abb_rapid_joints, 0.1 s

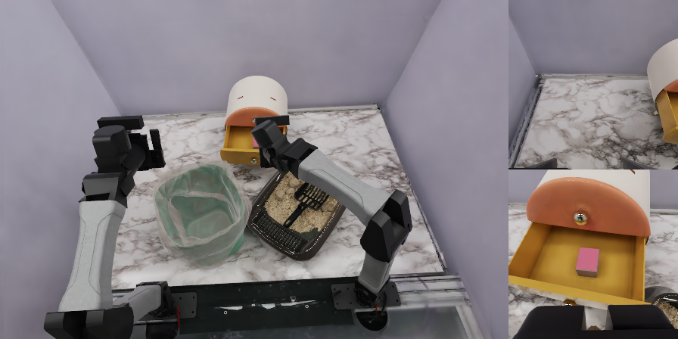R joints 41 105 98 -40 23 27, 387 -33 193, 73 11 -67, 11 -99 -5, 0. L joints 0 70 78 -38 0 0, 352 308 293, 87 1 -49, 1 -100 0, 73. Camera -115 25 925, 54 -1 -84, -5 -100 -1
T_ROB_R: MoveAbsJ [41.3,104.7,97.7,-40.1,23.5,27.0], vmax, fine, tool0;
T_ROB_R: g_MoveTo 0.0;
T_ROB_L: MoveAbsJ [0.0,69.6,78.4,-37.9,-0.4,-0.3], vmax, fine, tool0;
T_ROB_L: g_MoveTo 73.4;

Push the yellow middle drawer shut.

T_ROB_R: MoveAbsJ [43.1,100.4,84.6,-28.0,29.4,26.6], vmax, fine, tool0;
